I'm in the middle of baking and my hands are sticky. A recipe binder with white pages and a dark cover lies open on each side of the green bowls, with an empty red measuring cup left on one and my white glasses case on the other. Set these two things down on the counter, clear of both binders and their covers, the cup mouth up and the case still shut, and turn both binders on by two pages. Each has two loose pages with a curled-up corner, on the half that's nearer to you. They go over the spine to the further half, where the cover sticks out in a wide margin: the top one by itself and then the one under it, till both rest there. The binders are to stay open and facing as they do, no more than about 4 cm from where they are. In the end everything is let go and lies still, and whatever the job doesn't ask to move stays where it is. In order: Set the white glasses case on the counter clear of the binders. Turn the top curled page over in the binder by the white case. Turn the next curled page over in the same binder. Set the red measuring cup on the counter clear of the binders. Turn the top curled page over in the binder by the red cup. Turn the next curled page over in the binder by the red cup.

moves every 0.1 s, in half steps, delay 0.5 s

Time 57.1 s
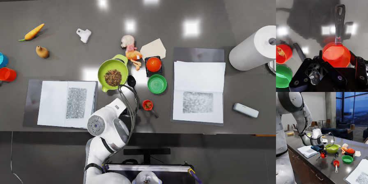C582 R458708250503598519400502503071e492569160

R460506542504494505490
R458498541504494505490
R458498537502494505490
R458498537502494505490
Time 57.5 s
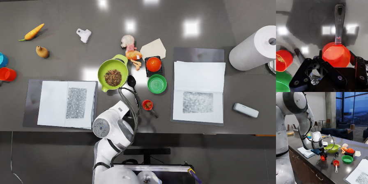C582 R459714248503598519400503503071e493570163

R458498537502494505490
R458498537502494505490
R462498534502494505490
R471498530
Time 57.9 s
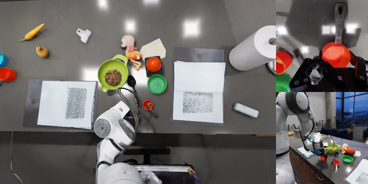C582 R459715249503598520400503503071e494570166

R485498521
R493496514
R494496511
R495496509
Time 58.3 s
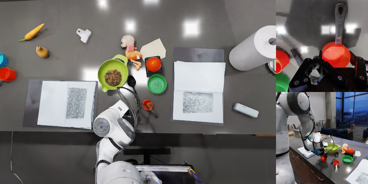C582 R456715251501598520400501502071e494571167

R496496507
R497496505
R500496504
R501496503
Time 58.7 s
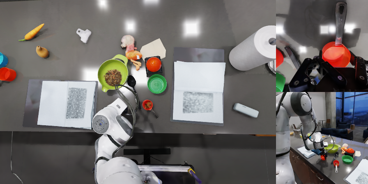C582 R455716252500598520400500501071e494572169

R501496503
R502496501501500498517
R502496501501500498517
R502496501501502498517
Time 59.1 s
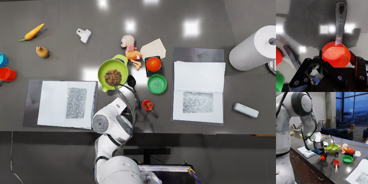C582 R454716253500598520400500500071e494572170

R502496501500502500512
R502496501
hold
hold
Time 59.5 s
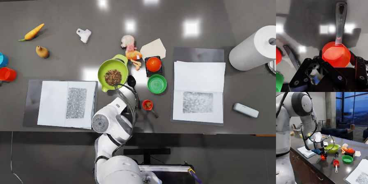C582 R454716253500598520400500500073e494572170

hold
hold
hold
hold
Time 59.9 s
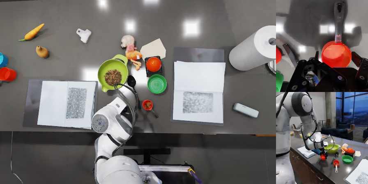C582 R454715254500598521400500500088e494572170

hold
hold
hold
hold
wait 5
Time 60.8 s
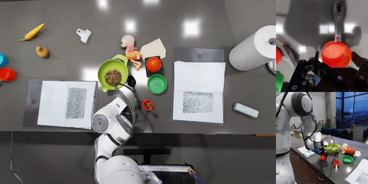C582 R454715254500598520400499501088e494572170

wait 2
R499482497
R499464497
R499434497
R504410497502496501500
R487400491498496512486
R487420486498496512486
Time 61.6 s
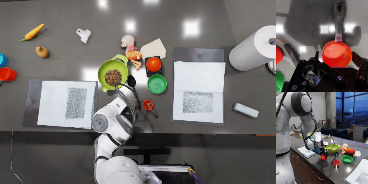C582 R454715254500598520400500501088e494571168

R468418479493494523489
R433446468490494528489
R397466460488492537490
R368484459488492537484
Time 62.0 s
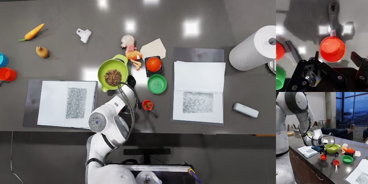C582 R452705254496598518400496502086e492569161

R355496459488494537492
R358516465485494537482
R362536471483494541489
R395560486485496537486
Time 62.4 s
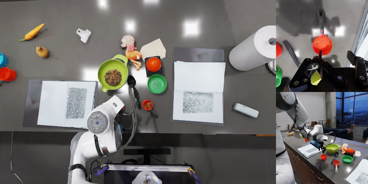C582 R443695249482597513402482502064e488567151

R423576501486498531495
R455580517493500519500
R470578527499502511500
R478572529
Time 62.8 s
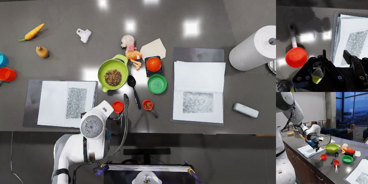C582 R422694240464593506407464500044e487567151

R479564527
R484548526
R490534524
R494522524
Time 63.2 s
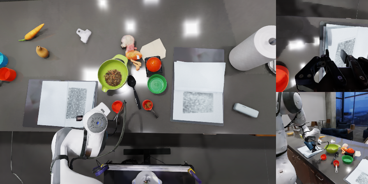C582 R413702237452588499412452502039e486569161

R499516524
R499514524
R500514522
R500516518
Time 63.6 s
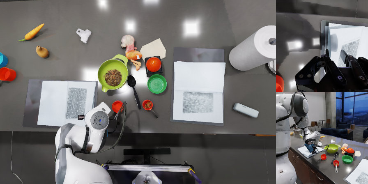C582 R411708237451587498413451502039e486572168

R498514512
R500508509
R500504504
hold
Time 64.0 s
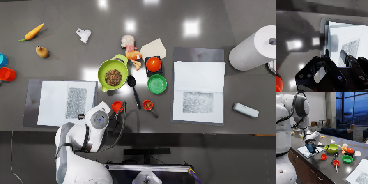C582 R410708239451587500413451502039e486573170

R502496501
R504496500
R504496500
R504498497
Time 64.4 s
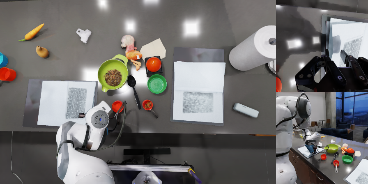C582 R410710240451587501413451502039e486574172

R504496497
R502496496
R504496497
R504496497
R504496497
R504496497
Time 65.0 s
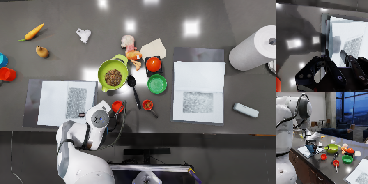C582 R410710241451587501413451502039e486574173

R502498496
R503498495
R503500495
R503502495
R503502495
R502500496
R502500496
hold
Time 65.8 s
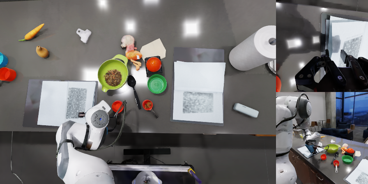C582 R410710241451587502413451502039e486574172

hold
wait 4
R493498501
R486498502
R479496501
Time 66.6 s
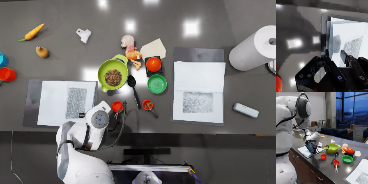C582 R410710240451587501413451502039e486574172

R472496501
R473494504
R474494507
R478490509
R481488510
R483480511
R481472510
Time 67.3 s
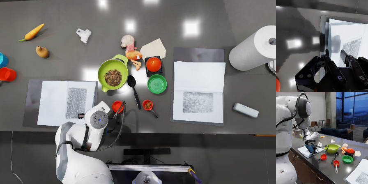C582 R408710239451587501413451501039e486574171

R479462510
R477454506
R472446506
R470440505
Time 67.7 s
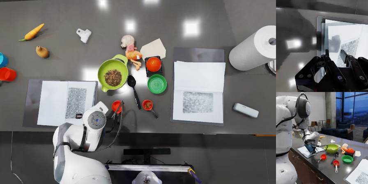C582 R407708239451587501413451502039e485573171

R463436506
R461434507
R452430507502500496500
R444430507503502495500
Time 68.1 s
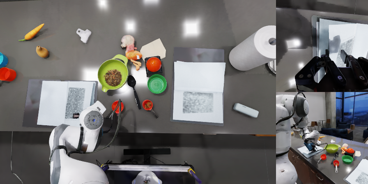C582 R404703240450587501413450502039e485572167

R429426506507506495494
R418424507510508494494
R411434506513508484488
R408444509515510476493
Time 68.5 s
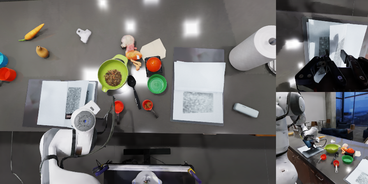C582 R399693240451587501413451501039e485570162

R409456511514510473494
R402472515515510472494
R396486518513508471494
R391496523510508472495
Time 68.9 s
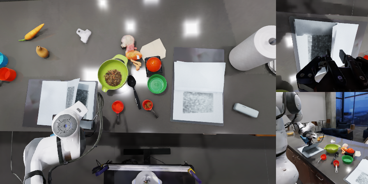C582 R389682239454589506411454500032e483569158

R383510525509508473500
R377520529509506473500
R373530529510506472500
R396532527506504480500
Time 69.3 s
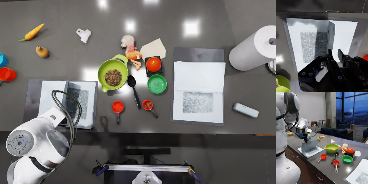C582 R378674238471594517405470499019e480570158

R396542527507504481505
R397548530509504478505
R388552530511502474500
R400548523509502482500
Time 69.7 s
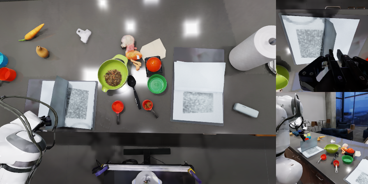C582 R366672238487596523401486500019e473575165

R395554520509502482508
R394558522512502477508
R407550524510502480506
R452528511505502496507
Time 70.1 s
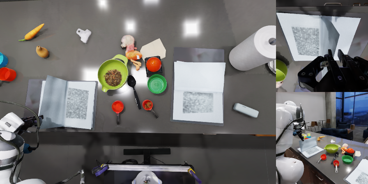C582 R355675239499596527400499500024e462583172

R503504504498502508507
R552498504494502515506
R578498497491500522500
R594508483489498526500
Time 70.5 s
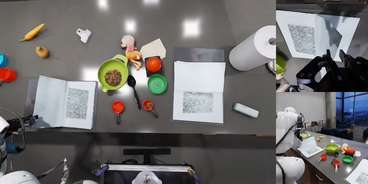C582 R345678238510594532401511500032e451592175

R581516474490496520500e587420471
R585522467490494520500e584424460
R583522462489494521500
R591522464490494524500
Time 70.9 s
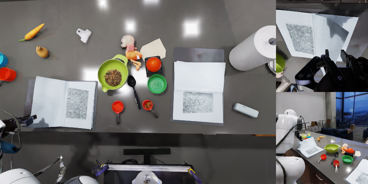C582 R346678239508595531400508501040e451592175

R576518474494494520500
R580514476494494520500
R580514472493492521500
R585514467490492524500
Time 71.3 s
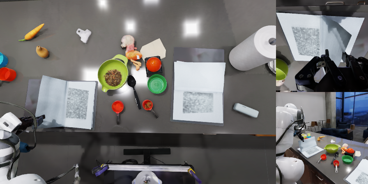C582 R357678238500597526400500502040e462583172

R569512475494494520500
R571514476496494521500
R570518473495494522500
R578524471494492524500
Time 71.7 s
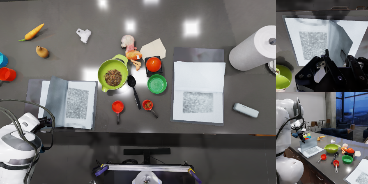C582 R371680235491597521400491501040e473574165

R565520479497494519500
R565530484499494520500
R563538483498496521500
R568548481497496523500
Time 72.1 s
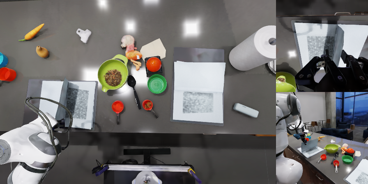C582 R383682232482597515402481501040e480570157

R559542490500496518500
R557548494501496516500
R553556494500496518500
R555566490499496520500
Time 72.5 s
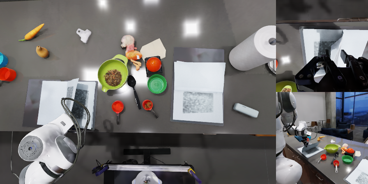C582 R393685228472596508404471501040e484567151

R545556496502498514500
R539558498501498512500
R530558500502498510500
R525560499500498509500
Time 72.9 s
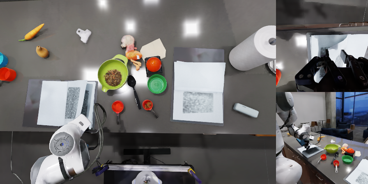C582 R402692225462592503408462502040e485567148

R517550502
R508550506
R500548509
R495548509
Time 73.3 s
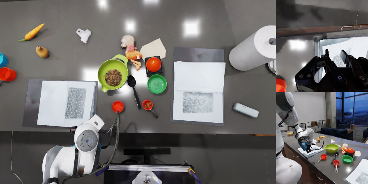C582 R409699222453588501412453502040e486567149

R496546512
R494544515
R491542518
R488540519
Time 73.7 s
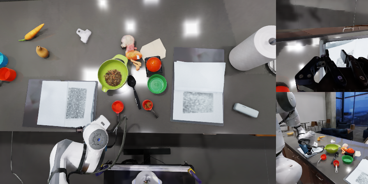C582 R411703221450587499413451502040e485567151

R486542518
R488540519
R489534517
R491530518
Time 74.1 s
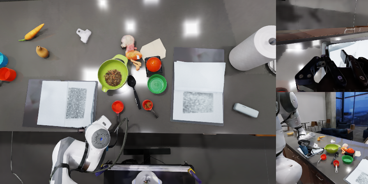C582 R412707220450587499413450502040e484568154

R491526518
R491522518505500496500
R492522516505500496500
R493520514
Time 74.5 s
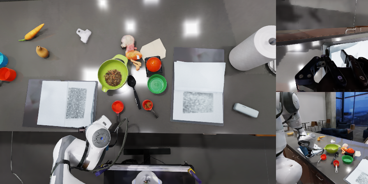C582 R411709220450587499413450502040e483569156

R495518509
R497512505
R499504502
hold
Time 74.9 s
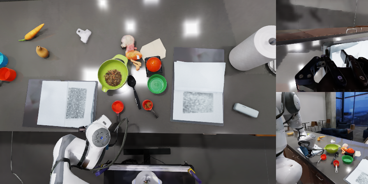C582 R411710222451587500413451502040e482569158

R502494501
R503492499
R503494499
R504494497
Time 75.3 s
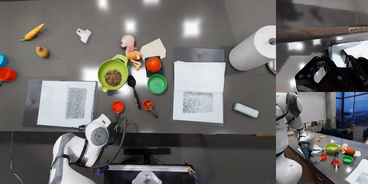C582 R410713223452588500412452501040e481570161

R504494497
R504494497
R504494497
R504494497
R504496497
R505498496
R505500496
R505500496
R502500496
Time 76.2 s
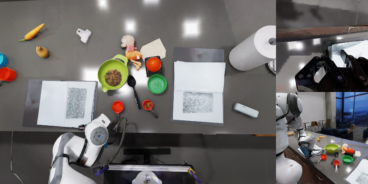C582 R410712223452588501412452501040e481571161

hold
hold
hold
R498492504498502504500
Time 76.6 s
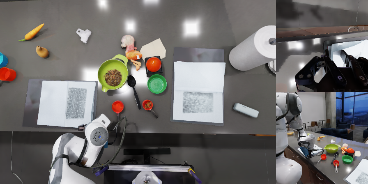C582 R410712223452588501412452501040e481570161

R497484510499502506500
R495478513499502506500
R494474517500500509500
R485480517499500506500
R478486516
R476492512
R474496511
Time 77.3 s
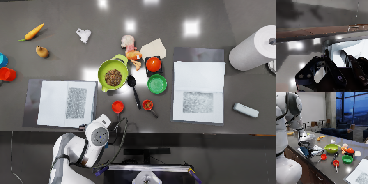C582 R411711224451587501413451502040e482570160

R476496508
R477494506
R476488503
R476480503
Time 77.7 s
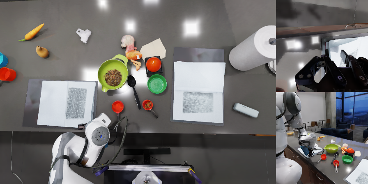C582 R410708225450586502414449502040e482569159

R474472502
R474462502
R470454500
R469450500
